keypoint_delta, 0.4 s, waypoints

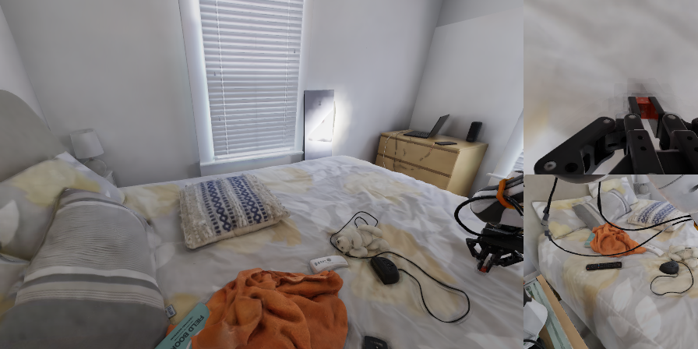R 740 578 534, -1 100 0, -79 0 62, 15. Camera 600, -1 38 92, 100 2 0

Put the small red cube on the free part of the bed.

R502502504489500510513500491
